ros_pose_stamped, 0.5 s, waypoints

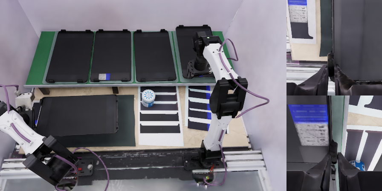R 388 -277 142, 7 -14 -99, -100 2 -7, 10. L 148 445 135, 39 1 -92, 3 -100 0, 10. Camera -180 19 963, 49 -6 -87, -6 -100 3
right_pose: {position: {x: 0.3884, y: -0.2768, z: 0.1425}, orientation: {x: 0.696, y: -0.713, z: 0.075, w: 0.026}}
right_gripper: {position: 0.0098}
left_pose: {position: {x: 0.1485, y: 0.4451, z: 0.1347}, orientation: {x: -0.980, y: -0.013, z: -0.198, w: 0.001}}
left_gripper: {position: 0.0097}

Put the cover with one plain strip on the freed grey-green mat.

right_pose: {position: {x: 0.3881, y: -0.2777, z: 0.1206}, orientation: {x: 0.697, y: -0.715, z: 0.047, w: 0.040}}
right_gripper: {position: 0.0000}
left_pose: {position: {x: 0.1592, y: 0.4300, z: 0.0580}, orientation: {x: -0.974, y: -0.001, z: -0.226, w: -0.032}}
left_gripper: {position: 0.0000}
